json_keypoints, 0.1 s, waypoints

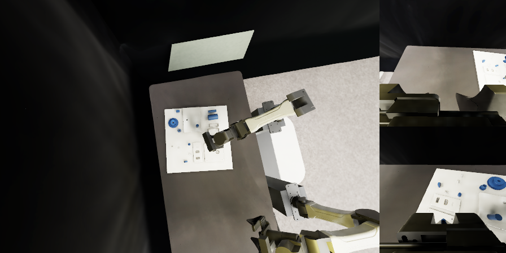R 416 -143 76, 69 22 -69, 16 -97 -15, 9. L 332 244 223, 74 -2 -67, -1 -100 2, 73. Camera 520 -124 1058, -2 -16 -99, -98 20 -1
{"right": {"points": [333.4, -169.9, 158.4, 413.8, -128.9, 77.9, 418.5, -157.5, 73.4]}, "left": {"points": [243.2, 246.1, 303.8, 331.7, 197.2, 224.3, 332.5, 290.0, 222.3]}}

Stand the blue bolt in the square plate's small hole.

{"right": {"points": [319.3, -166.4, 143.8, 406.8, -133.2, 68.0, 411.8, -152.6, 67.9]}, "left": {"points": [243.2, 246.1, 303.4, 331.6, 197.2, 223.8, 332.3, 290.0, 221.7]}}
